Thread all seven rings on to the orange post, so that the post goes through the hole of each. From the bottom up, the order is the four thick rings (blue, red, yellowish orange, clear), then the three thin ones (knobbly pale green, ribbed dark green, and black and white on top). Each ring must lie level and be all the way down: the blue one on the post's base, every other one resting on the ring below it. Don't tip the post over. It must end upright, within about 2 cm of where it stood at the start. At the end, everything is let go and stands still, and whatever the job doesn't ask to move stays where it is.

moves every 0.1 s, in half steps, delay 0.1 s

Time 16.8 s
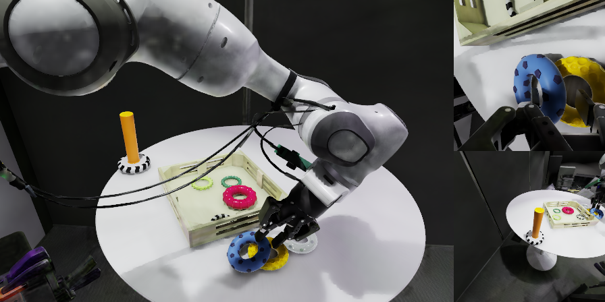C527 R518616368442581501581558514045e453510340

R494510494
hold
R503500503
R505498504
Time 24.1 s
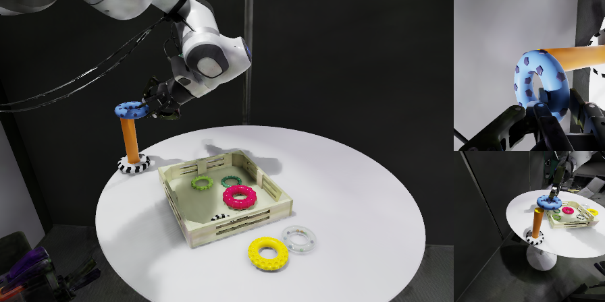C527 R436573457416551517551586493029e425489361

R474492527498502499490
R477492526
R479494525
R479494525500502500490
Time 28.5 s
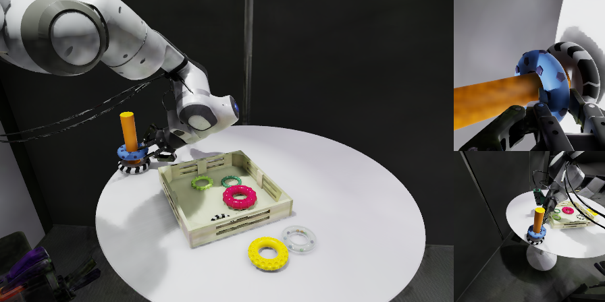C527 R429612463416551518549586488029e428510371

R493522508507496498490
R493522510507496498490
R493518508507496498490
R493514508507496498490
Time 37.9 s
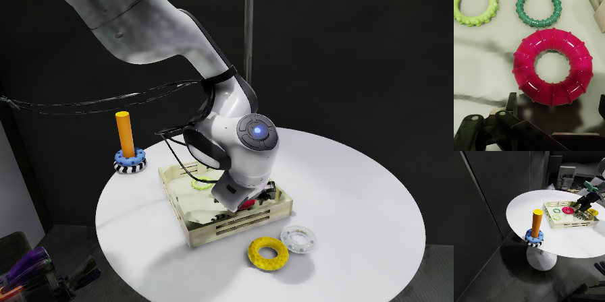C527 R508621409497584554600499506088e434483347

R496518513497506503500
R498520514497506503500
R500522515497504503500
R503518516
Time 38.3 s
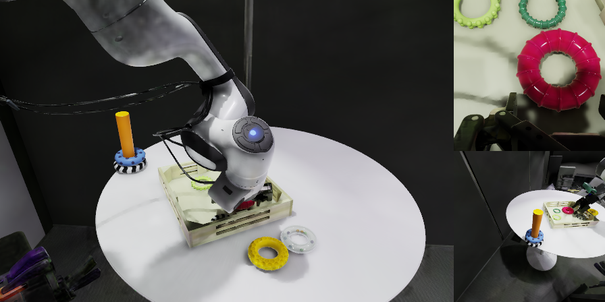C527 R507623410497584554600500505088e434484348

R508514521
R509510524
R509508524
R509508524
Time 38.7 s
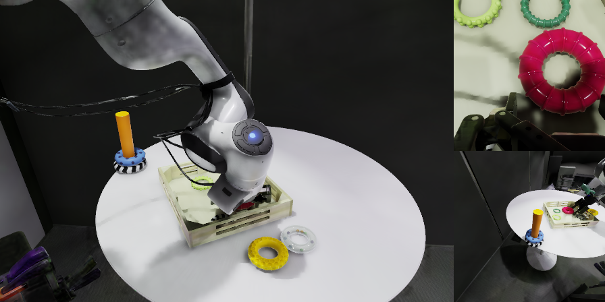C527 R506624411497584553600500506088e434485349

R508506520497506501500
R508506515497506501500
R508504513
R508504513
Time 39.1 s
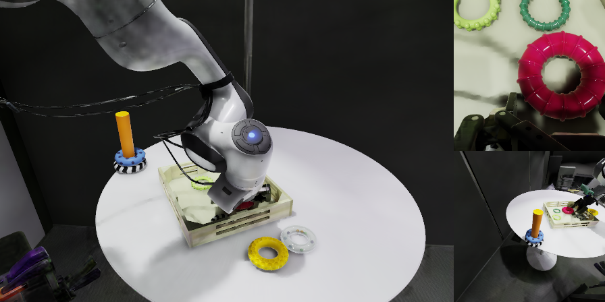C527 R506625412497585553600500506088e434486349

R508504513
R507504511
R504504506
R504504499
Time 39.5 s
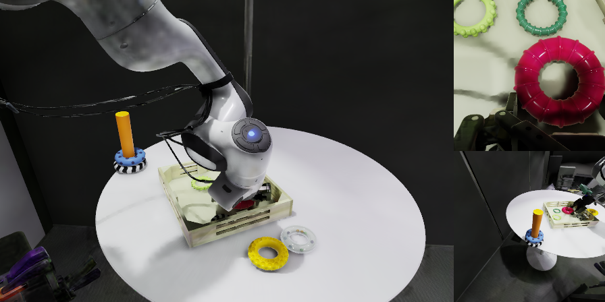C527 R507625414498585553600501503088e434487350

R504502495
R502500494
R499498496
hold
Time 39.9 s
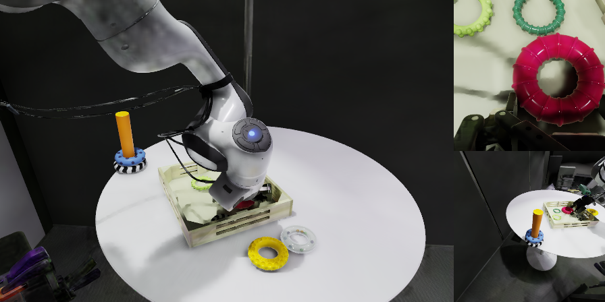C527 R508626414498585553600500503088e434487351

R496498499
R496498499
R496498499
R496498499
R496498499
R496498499500498500475
R496498499500498500475
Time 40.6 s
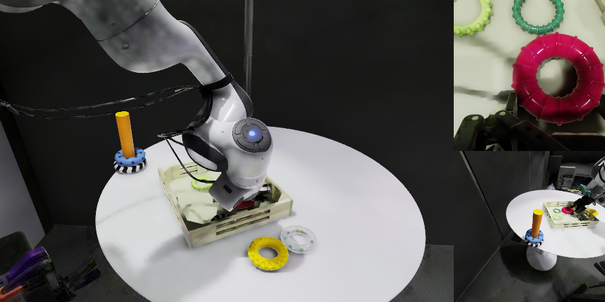C527 R508626414498585553600500503086e434487351

R496498499500498500478
R496498499500498500479
R496498499500498500479
R496498499500498500479
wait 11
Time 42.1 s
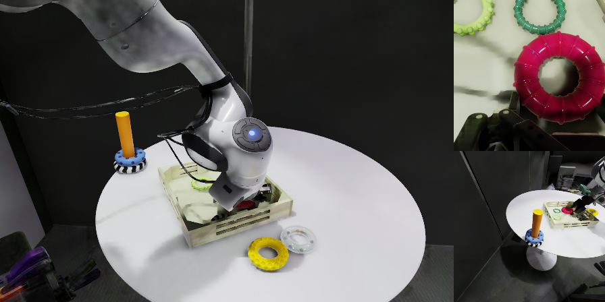C527 R507626414498585552600500503083e434487351

hold
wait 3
R497468503
R492440506
R464408522502490501490
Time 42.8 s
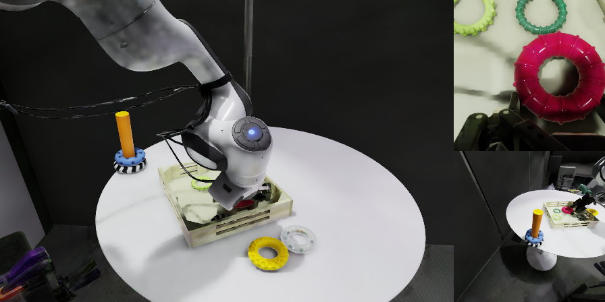C527 R507624414498585553600500504083e433486350

R434388535501484503490
R402388548501478503490
R384396555499478504490
R387418550499480504490
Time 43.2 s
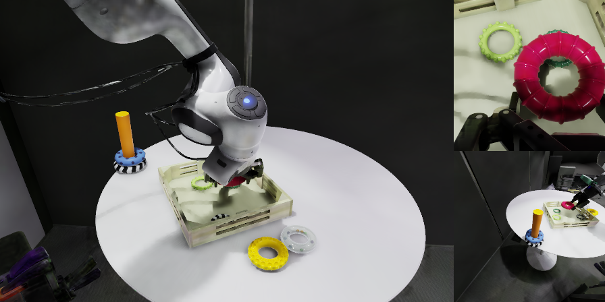C527 R499609420492584554599499516083e426477348

R399436541499484504490
R413448535499486504490
R440464523497492503490
R443464526497492503490
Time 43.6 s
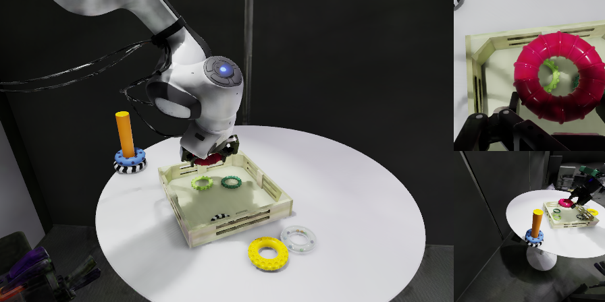C527 R483599428486584553596499527083e417469346

R440462531499490502490
R431456539499488502490
R445464535499492502490
R442460536499492502490
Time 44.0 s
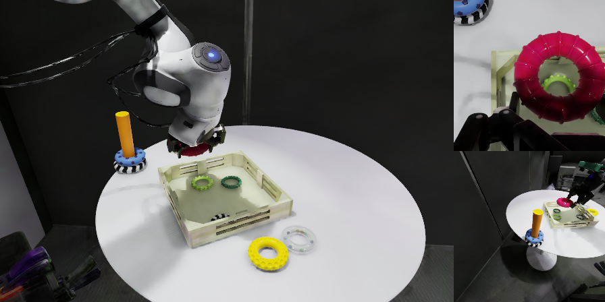C527 R474594432481584551594500535083e413466344

R440460537499490502490
R432456541499490502490
R445462535499492502490
R442462538499492502490
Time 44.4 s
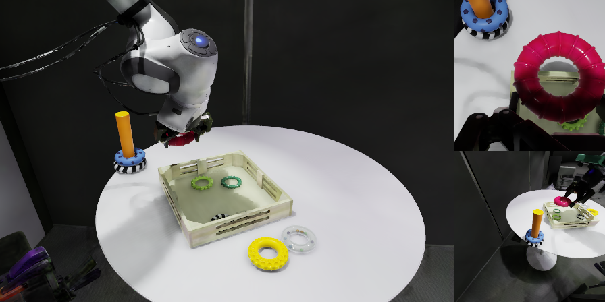C527 R465589437477584550591499542083e409464343

R437460539499490502490
R431458543499490504490
R444464537499492502490
R443466540499492502490
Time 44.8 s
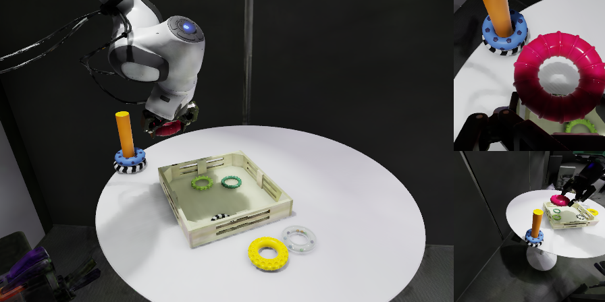C527 R455583442473583549587500549083e405462341

R438468541499492502490
R430466547499490502490
R443472540497492501490
R440474544497492501490
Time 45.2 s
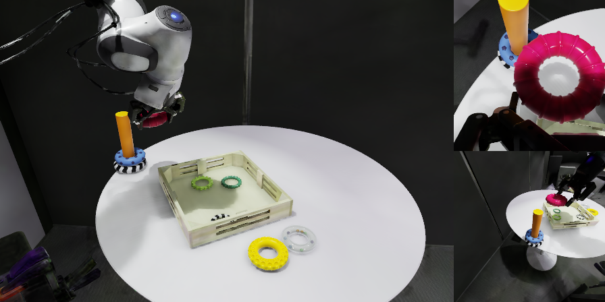C527 R445579447469583547583500556083e402460341

R436476549499490502490
R432476554499490502490
R446480550499492502490
R452484550499494502490
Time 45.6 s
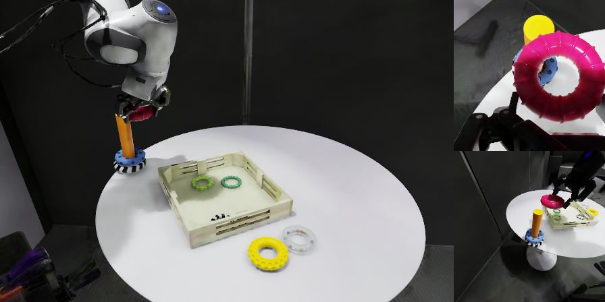C527 R434577451465583544578500562083e400460341

R461488548499496502490
R466492546499496502490
R471494543
R478496543499498502490
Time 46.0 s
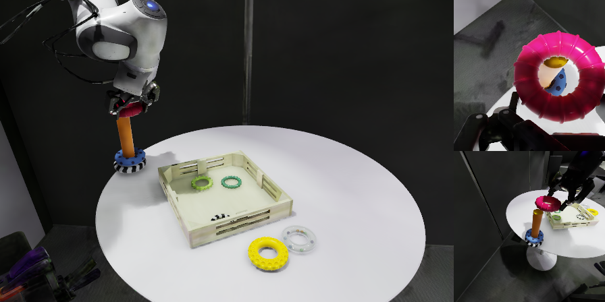C527 R427575455463583542575500566083e398459341

R485498541
R489498541
R490500539499502502490
R490502539
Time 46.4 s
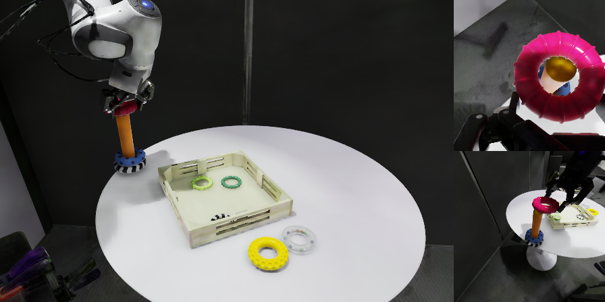C527 R423575456462583541573499568083e397460342

R489502541499500502490
R493502540
R500502538
R503504535
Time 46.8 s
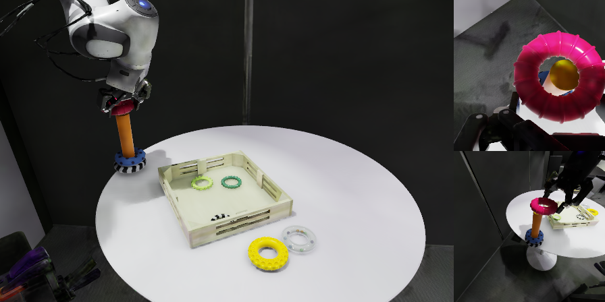C527 R421575457461583541572499569083e397460342

R506504533
R505502529
R506502521
R505500512
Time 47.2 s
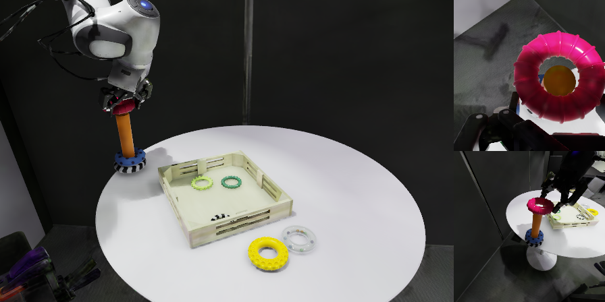C527 R421575460461583541573500569083e398461344

R503498503
hold
R499496496
R500496494
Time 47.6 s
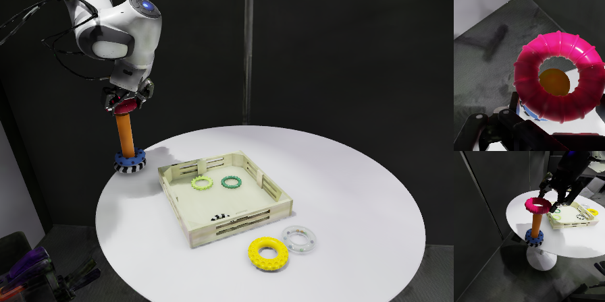C527 R421576462461583541573500568083e398462345

R500496494
R500498494
R499498496
R497498495
R497498495
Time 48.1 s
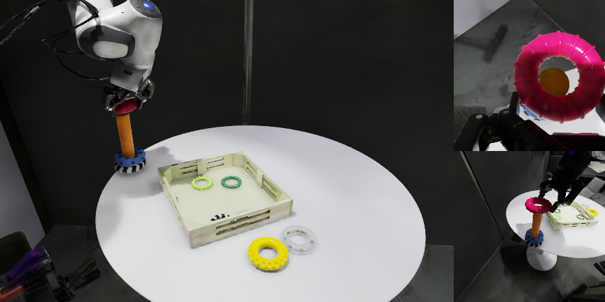C527 R422576462461583541573500568083e399462345

R497498495
R500506494
R504516493498500499490
R504526493
R502534494
R501542498
R502546501
R504548506
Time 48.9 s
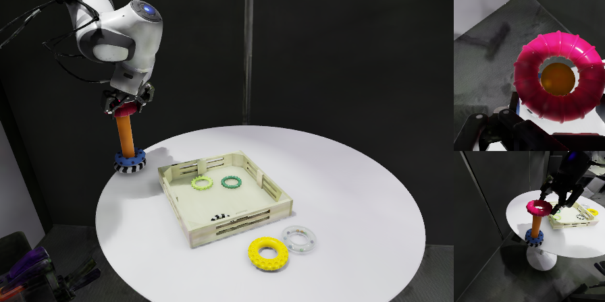C527 R421578461461583540573502568083e399462346

R506548508
R507568511504500495490
R508588515506500496490
R507590517506502496490
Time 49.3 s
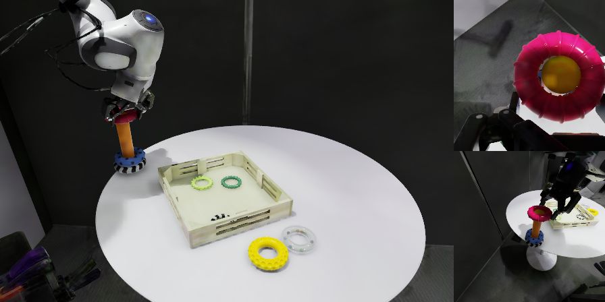C527 R421584459460584538573504569083e400464349

R509600518506502496490
R511596518508502496490
R512590521508502496490
R513566523508502496490
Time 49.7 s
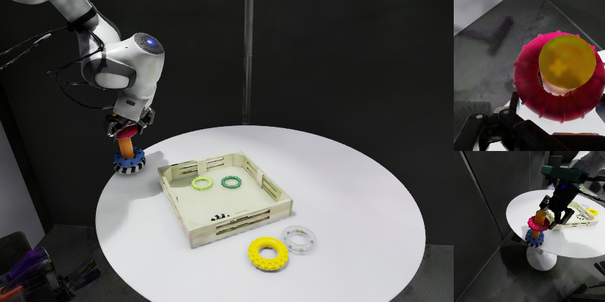C527 R420596459460584537573504568083e403468354

R513558523508502496490
R513552523508502496490
R513550523508502494490
R512548521506502494490
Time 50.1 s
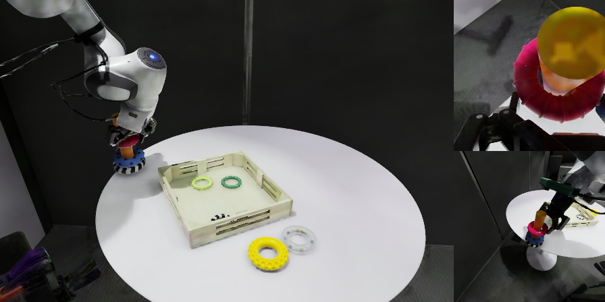C527 R420603459460583538573504568083e405472357

R513544519506502494490
R511542518506502496490
R511540518506502496490
R513538517506502496490
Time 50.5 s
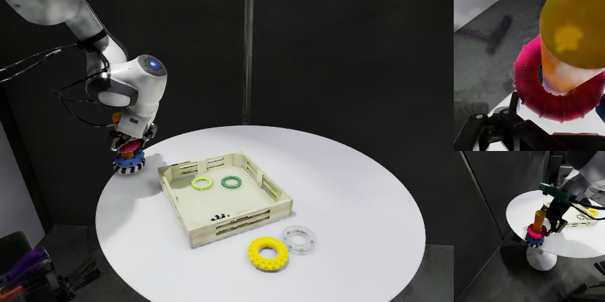C527 R420607460460583538573504569083e406474359

R513538517506502496490
R512534516506502494490
R512528516506502494490
R512524514506502494490
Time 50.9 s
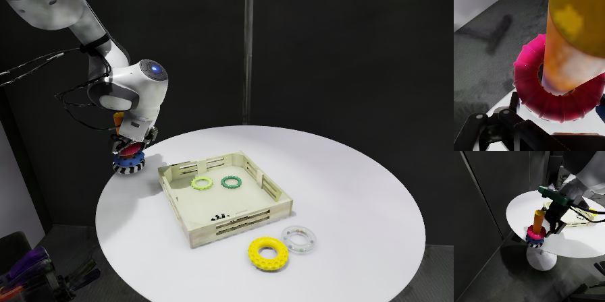C527 R420610460460583538573504569083e406475361

R512520514506502496490
R512518514506502496490
R512518514506502496490
R511518512506502496490
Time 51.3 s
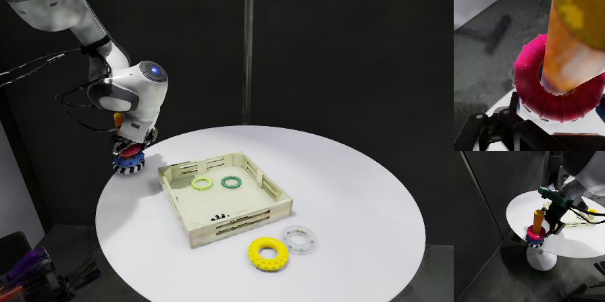C527 R421611461460583538573503568083e407476361

R506514508
R503508505
R503500503
R501496503
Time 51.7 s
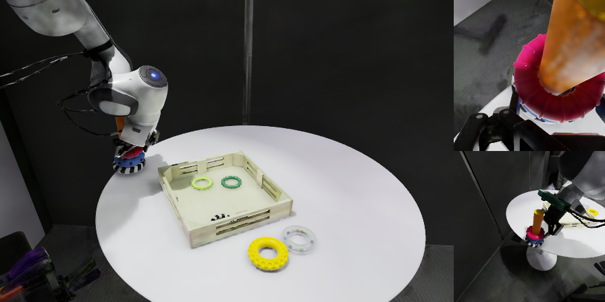C527 R422613462462583540573501568083e407478362

hold
hold
hold
hold
R499498497500500500514
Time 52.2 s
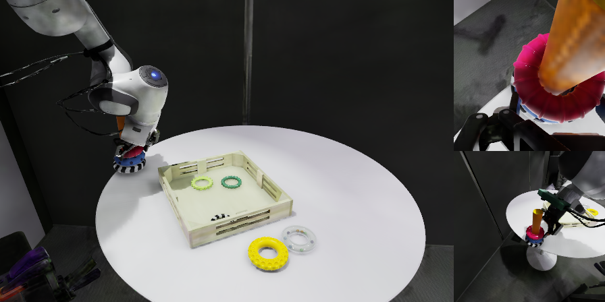C527 R422613462462583541573501568083e407478362

R499498497500500500505
R499498497500500500505
hold
hold
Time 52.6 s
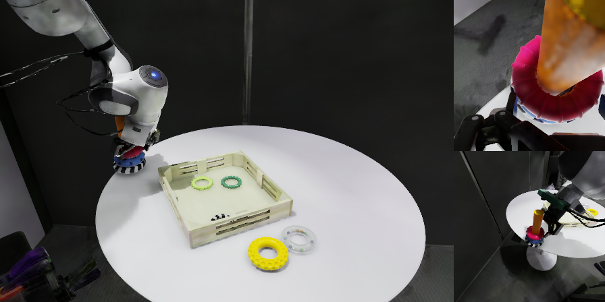C527 R422613462462583541574501568088e407478362

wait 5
R518484478
R534472459
R534472459
R544468441497504501500
R546466429497508503500
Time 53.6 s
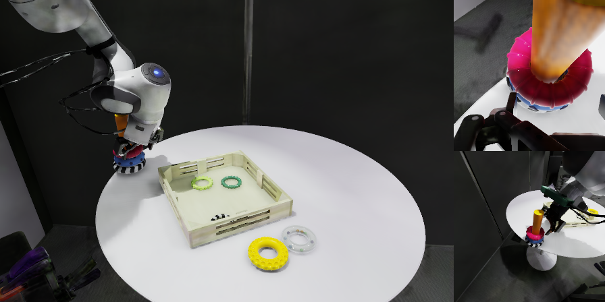C527 R426610460464583542574499567088e408476360

R549464419497508503500
R535468431498506506500
R535470429498506506500
R539474426498508506500
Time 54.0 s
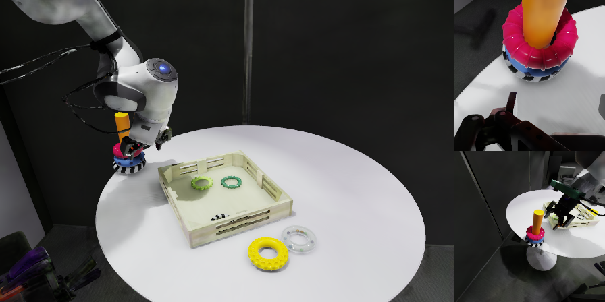C527 R435607452467584543578498563088e408472355

R547476419498510506500
R534480433498508506500
R537482432499508508500
R540484429500508506500
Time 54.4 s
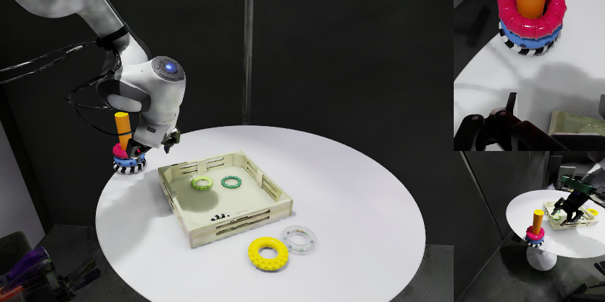C527 R443605443470584544581498558088e409468351

R546486422500510506500
R535488436500506506500
R536490434500506506500
R540492433500508506500
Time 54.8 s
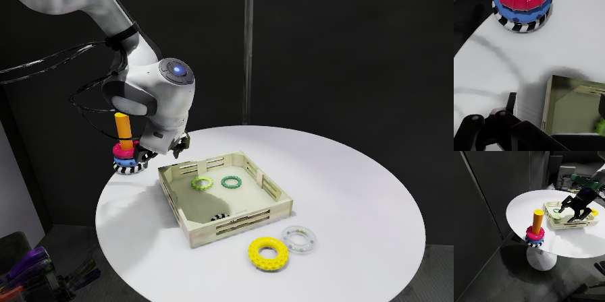C527 R451604434473585546585498553088e410466347

R547494425500510506500
R534494440502508507500
R537494438502508507500
R540496435502508507500
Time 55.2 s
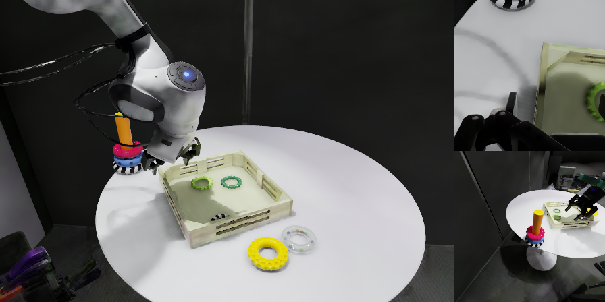C527 R459604425476585547587498548088e412466344

R548498429502510507500
R536496442502508507500
R538496441502508507500
R541496438502508507500
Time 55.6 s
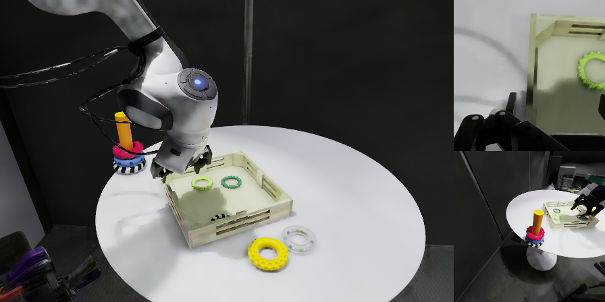C527 R467605417478585548590499543088e414465342

R547496431502510507500
R535496444502508507500
R538498441502508507500
R541500440503508505500
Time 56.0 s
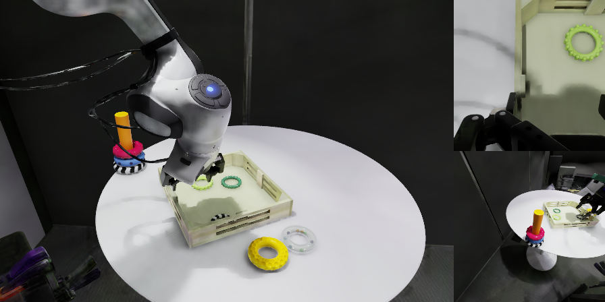C527 R475605408481585549593499538088e416465339

R549502432501510504500
R537502445502508507500
R539504443502508507500
R544506441502508507500
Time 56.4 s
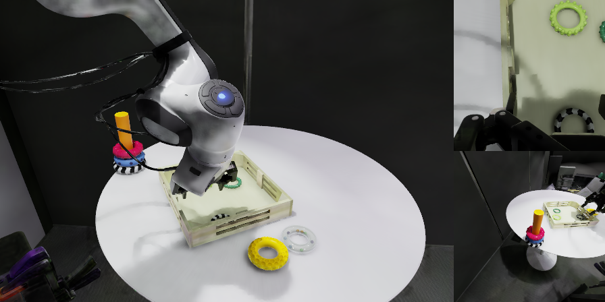C527 R483605400484585550595498532088e418465337

R553510433500508506500
R543510446500506506500
R549512446503506505500
R555512446501506504500
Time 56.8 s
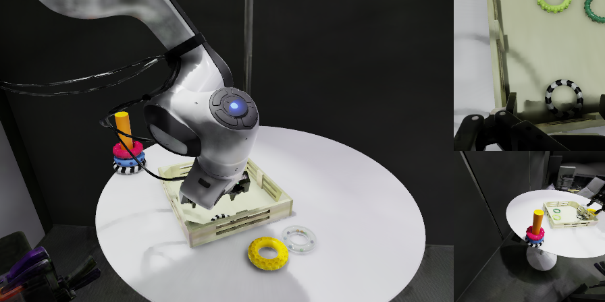C527 R490606391487585551596498527088e421465335

R564514439501508504500
R551512451502506507500
R555514448502506507500
R558516445500508506500
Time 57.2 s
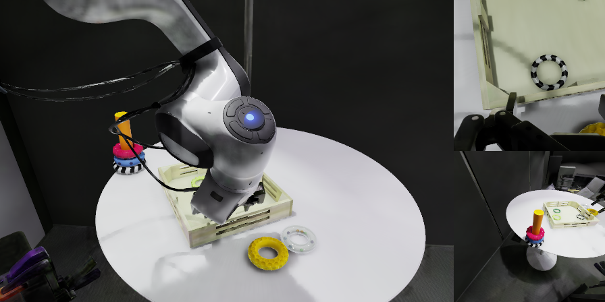C527 R498606382490585552598498521088e424467333

R566518437500508506500
R554516450500506506500
R555520448500506506500
R558524445500506506500
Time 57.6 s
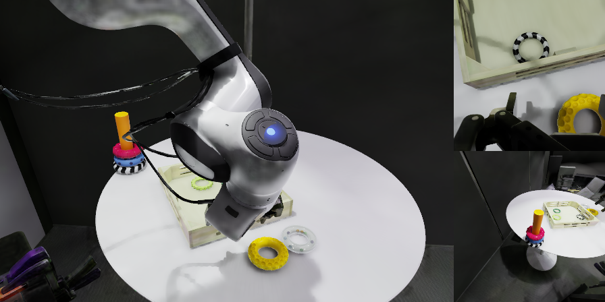C527 R506607374494585552599498515088e427469332

R560528444501506504500
R553526452501504504500
R546534462502504507500
R537538476502504507500
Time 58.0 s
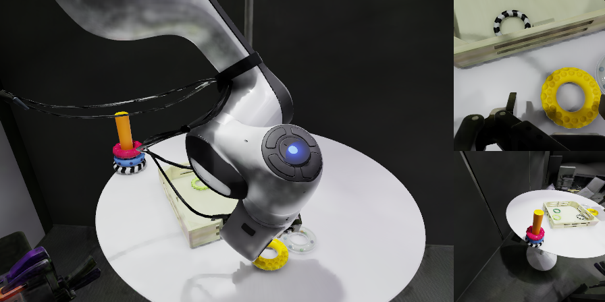C527 R514610366496585552599498510088e432472331

R530540485503504505500
R526540490503504505500
R522534490
R522530490
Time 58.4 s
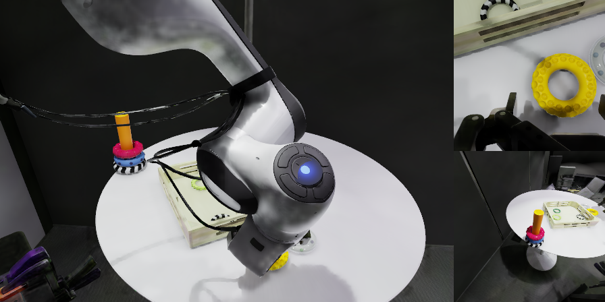C527 R517614364497585552600499507088e435475331

R521526492501502503500
R521524492
R520524492
R518522491501502503500
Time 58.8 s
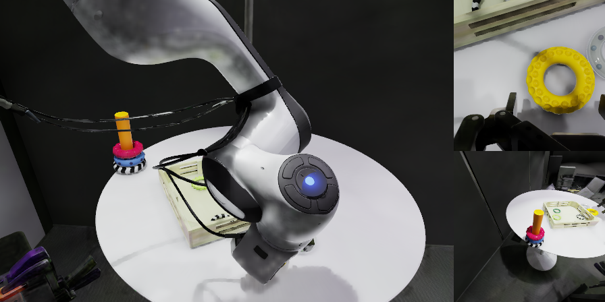C527 R519617363498585552600499506088e437477332

R515518492
R512514495
R511510497
R509510497
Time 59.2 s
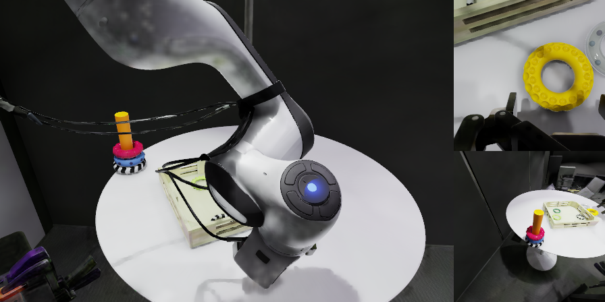C527 R520618362498585552600499505088e438478332

R508508496
R504506499
hold
hold
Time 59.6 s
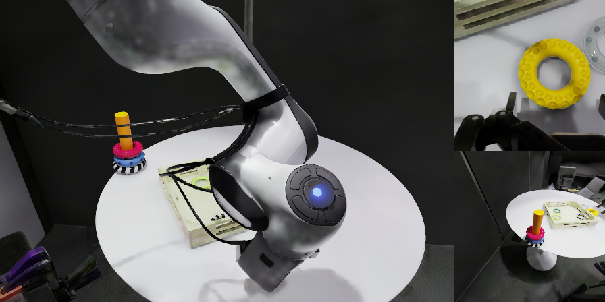C527 R521620361498585552600500504088e440480332

hold
R496498501
R496498499
R496498499
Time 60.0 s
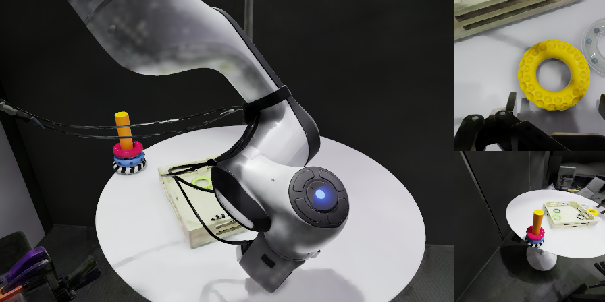C527 R521620362498585553600500505088e440480332

R497498497
R497498497
R497498497
hold
R498510508
R499520516
R498522518
R500528521
R506528521
R508528520
